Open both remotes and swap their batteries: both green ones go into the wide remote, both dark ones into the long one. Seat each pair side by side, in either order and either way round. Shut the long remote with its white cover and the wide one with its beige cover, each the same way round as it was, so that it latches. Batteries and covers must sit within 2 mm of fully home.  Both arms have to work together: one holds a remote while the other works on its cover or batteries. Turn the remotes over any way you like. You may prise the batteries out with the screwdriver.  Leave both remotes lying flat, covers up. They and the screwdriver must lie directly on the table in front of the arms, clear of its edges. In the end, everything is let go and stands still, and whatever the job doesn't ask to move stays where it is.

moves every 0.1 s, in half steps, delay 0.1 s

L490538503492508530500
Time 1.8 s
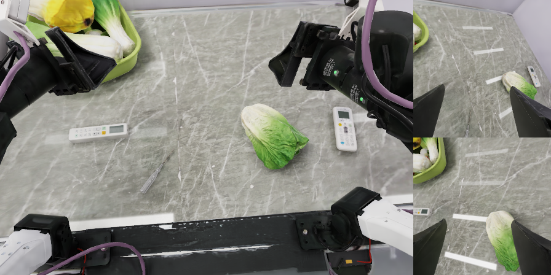C561 R538603349466536587592533522086 L445601345547518586580449467087

L480576505485516559500
L472606506477530585500
L468616506475542597500
L464616504477556597500
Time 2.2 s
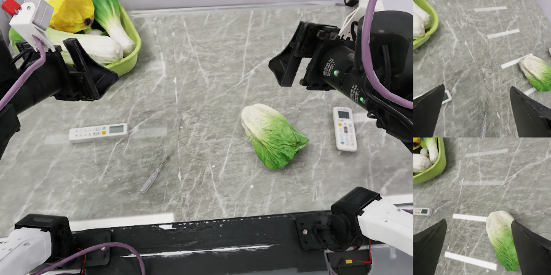C561 R538603349466536587592533522086 L443612347547536581587465465087

L460614498479566595500
L460614494479578587500
L462606496480586579500
L462604498480594569500
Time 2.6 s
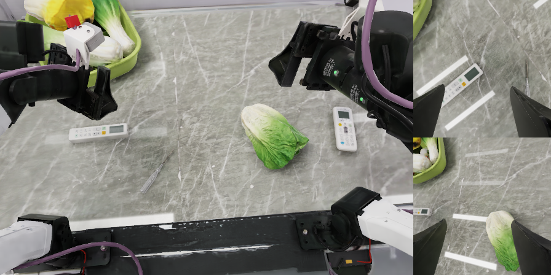C561 R538603349466536587592533522086 L439633348544569558582494443087

L462604500477600561500
L464592500479598547500
L464582500480594535500
L466570500483584523500
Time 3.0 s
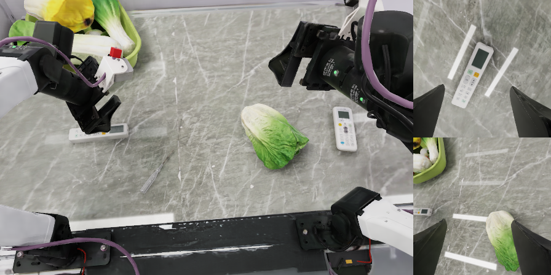C561 R538603349466536587592533522086 L436652348541587526550502413087

L468562498483580517500
L478536499489556509500
L486512495494536506500
L490492495498518502500
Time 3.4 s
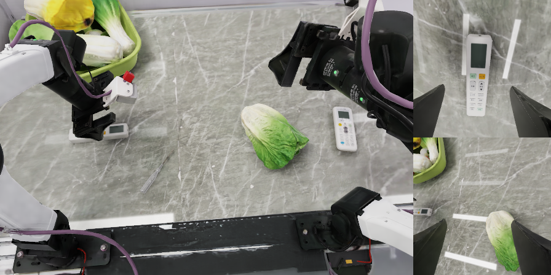C561 R538603349466536587592533522086 L434663349538592504516498401087

L492486498500510500500
L494486498
L494488496
L494488496
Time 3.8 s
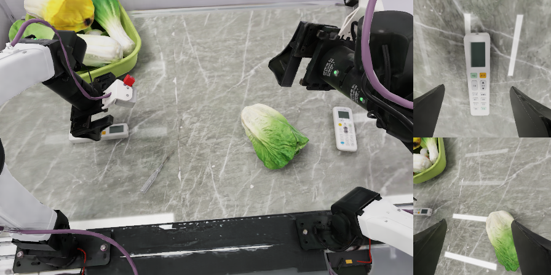C561 R538603349466536587592533522086 L433662349538592504512499401087

L496492496
L500496496
hold
hold
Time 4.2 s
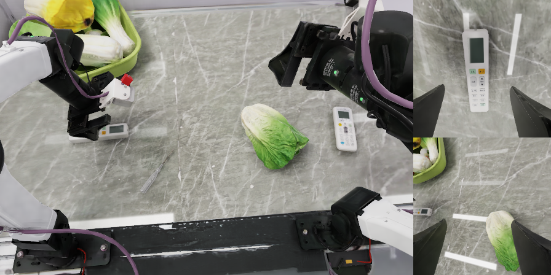C561 R538603349466536587592533522086 L432662348538593502512498401087

hold
hold
L502498502
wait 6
L496518504500496498474
L492534506500494498474
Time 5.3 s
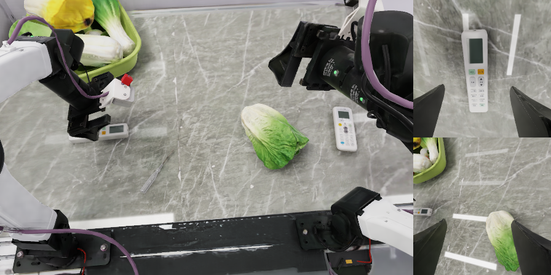C561 R538603349466536587592533522086 L432662348538592502512497401083

L488546503500492500480
L490552497498494500500
L496556494494496500500
L502552494494496500500
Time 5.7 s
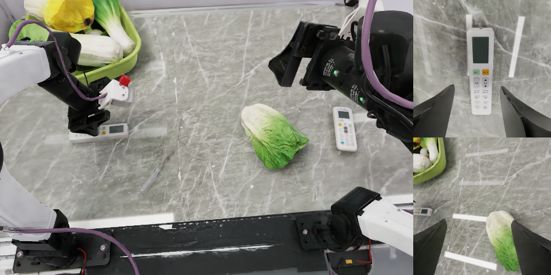C561 R538603349466536587592533522086 L431664350539592506514500401061

L504550494492496500500
L507548490492496502500
L507546488492498502500
L509548486492498502500
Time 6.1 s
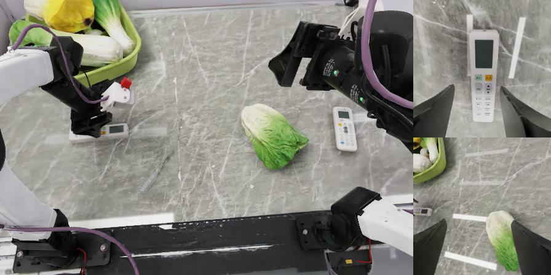C561 R538603349466536587592533522086 L431668351539592507516501401061

L509548484492500502500
L509542486492500502500
L507536486492500502500
L507530486492500502500
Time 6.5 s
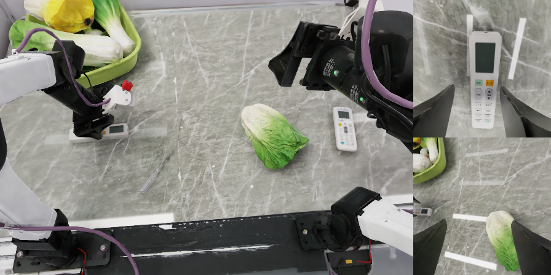C561 R538603349466536587592533522086 L431670351539592507517501401061

L507528484490502501500
L507528482490502501500
L505526482490502501500
L503516486494500502500
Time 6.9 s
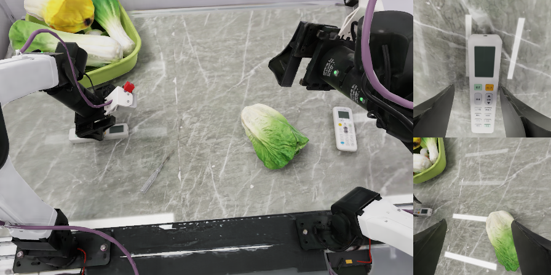C561 R538603349466536587592533522086 L432672350539592505516499401061

L500504496
hold
hold
hold
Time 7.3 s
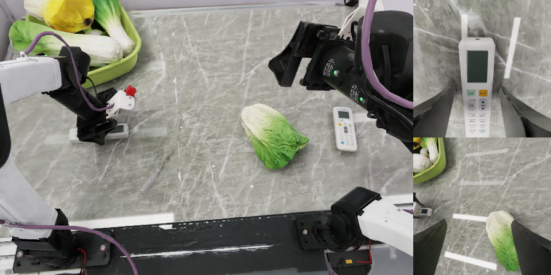C561 R538603349466536587592533522086 L432674349539592503516497401061

hold
L498498500502500500460
L498498502502500500460
L498498502502500500470
L498498502502500500487
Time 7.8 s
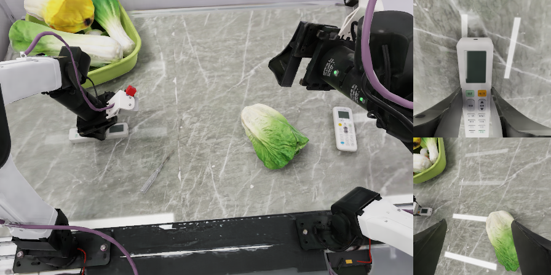C561 R538603349466536587592533522086 L432674349539592503516497401034

L498498500500500500487
L498498500500500500487
R488506499493490510500 L498478500508500500490
R474514499489478519500 L500458500516500501490
R464520498482470527500 L500438500522500499490
R452522495480462533500 L500422504528500500490
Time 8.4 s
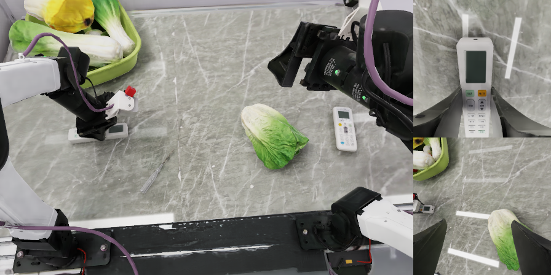C561 R538605349462538584590537524086 L432672348539592506516499401035

R440512493480456537500 L506400502510504499490
R436506490482454539500 L514388493490506497490
R436500490482454539500 L545398482509522484490
R439500489482454539500 L578414470538534474490
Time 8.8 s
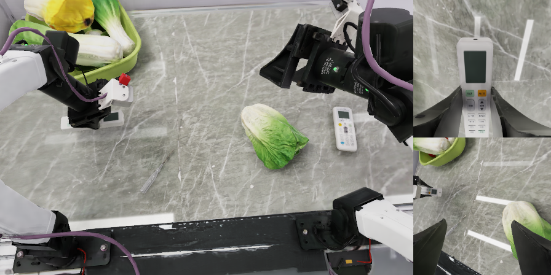C561 R532612350445542572580553530086 L433657350540591514515508402035

R441500489482454539500 L603442444558548463490
R443496487482456539500 L617438450575556456490
R443496485482456539500 L623428481587560451490
R445496485482456537500 L624426497593564449490
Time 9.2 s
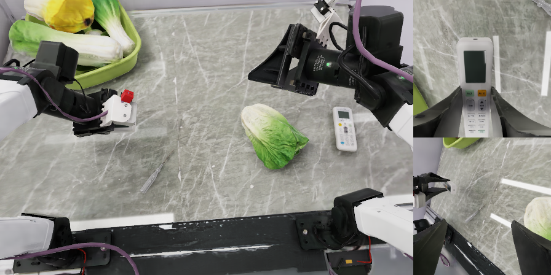C561 R524617350427541555564569535086 L445649339555580524499529404035

R449496487480456537500 L626426497593566449490
R451496487480456535500 L626420497595568449490
R453496487480456535500 L626410495599568447490
R455496485480456535500 L627402493601570448490
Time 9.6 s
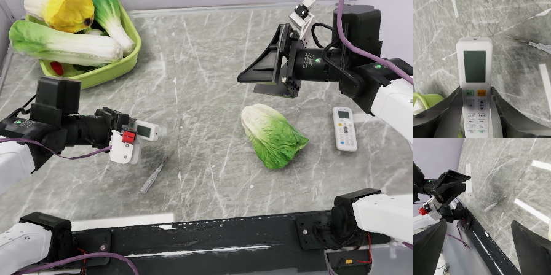C561 R516620350413534535546582534086 L460645333577556530483563424035

R457496484478454533500 L625396487603570448490
R457496484478454533500 L623388483605570446490
R459496482478454531500 L615386480605566448490
R457492482480452531500 L605388478601562450490
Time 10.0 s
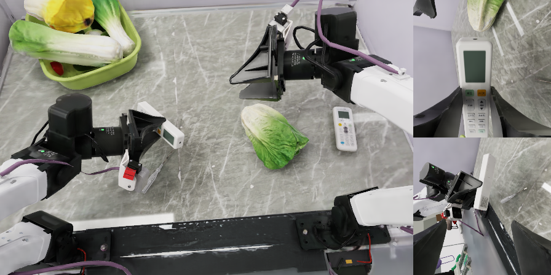C561 R510625350405526515529592527086 L477639328594528518481589459035

R455490477480450529500 L596390473599558449490
R455488477480450529500 L588390469599556451490
R453480481489462523500 L558396473582540459490
R449470483499474518500 L531410480564526468490
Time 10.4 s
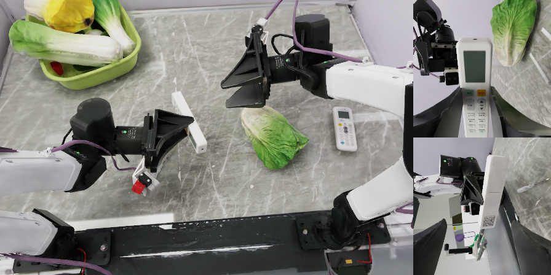C561 R502630348401515493514598515086 L490636325600509497491599491035

R445464485507484514500 L513416491547512475490
R443468487509490511500 L506434498535506482490
R458476496508496506500 L506452502523504487490
R474484503506500504500 L506462506519502491490
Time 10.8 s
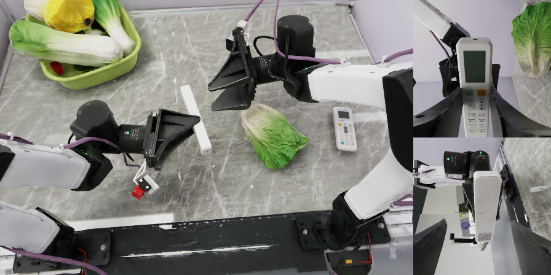C561 R494628344402510484507599515086 L492630322600501490500600508035

R487482509506502502500 L504468506514502493490
R491484510506502502500 L502482504508500496490
R492486508 L500496502
R492486508
